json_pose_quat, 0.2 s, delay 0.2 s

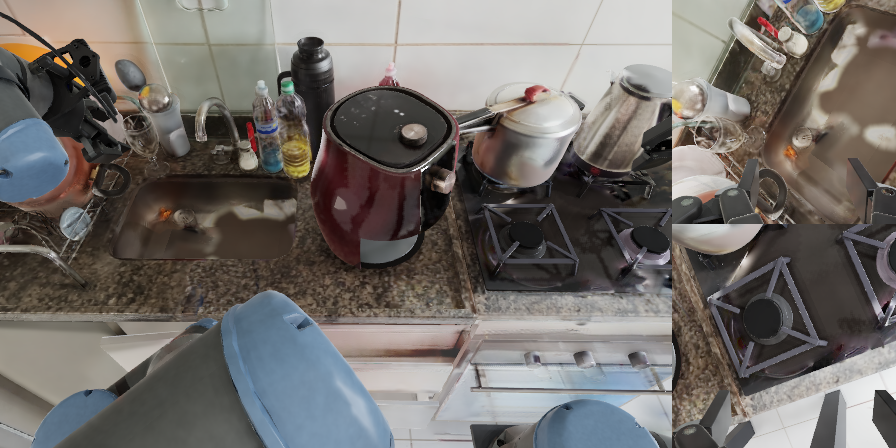R 349 -489 309, 26 17 -95, -38 -89 -26, 87. L 432 370 332, 61 -7 -79, -71 -50 -50, 57. Camera -110 -5 751, 64 1 -77, 1 -100 -1
{"right": {"position": [0.349, -0.489, 0.309], "rotation": [0.111, -0.965, 0.212, -0.108], "gripper": 0.087}, "left": {"position": [0.432, 0.370, 0.332], "rotation": [0.131, -0.814, 0.483, -0.295], "gripper": 0.057}}

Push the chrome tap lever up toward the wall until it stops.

{"right": {"position": [0.289, -0.589, 0.210], "rotation": [0.318, -0.854, 0.407, -0.067], "gripper": 0.083}, "left": {"position": [0.472, 0.372, 0.265], "rotation": [0.250, -0.521, 0.768, -0.276], "gripper": 0.024}}
